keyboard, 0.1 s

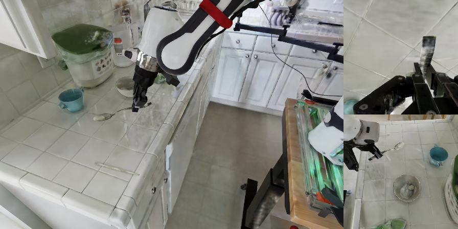R -136 452 553, -35 93 -10, 27 0 -96, 13. Camera 537, 0 66 75, 100 0 0

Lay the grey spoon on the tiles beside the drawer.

> a1 f6 x13
